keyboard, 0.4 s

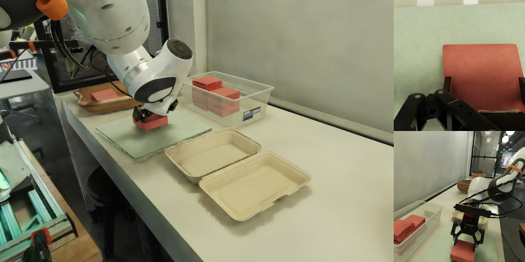R -174 368 837, -38 76 53, 81 0 58, 78. Camera 409, -2 45 89, 100 5 0

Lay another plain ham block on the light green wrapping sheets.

> f4 x40
